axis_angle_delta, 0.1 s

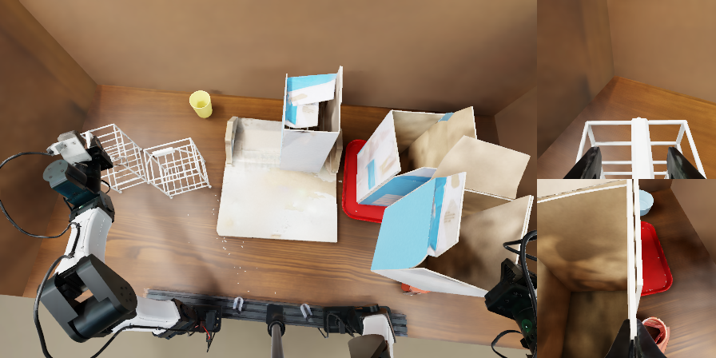R 145 -414 425, 72 -30 -63, -35 -94 4, 2. L 477 520 242, 91 34 -23, 35 -94 0, 40. Camera 140 9 924, 32 0 -95, 0 -100 0

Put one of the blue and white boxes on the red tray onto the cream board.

right position: 1.7 5.7 0.2; rotation: 0.54 -0.20 0.82 3.7; gripper: 0.0
left rotation: 0.06 0.33 -0.94 0.1; gripper: 4.0
